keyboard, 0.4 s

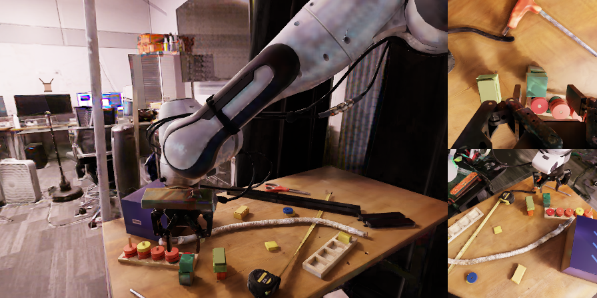R -103 373 516, -3 100 -3, -100 -3 2, 59. Camera 469, -1 25 97, 100 2 0

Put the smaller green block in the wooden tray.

-
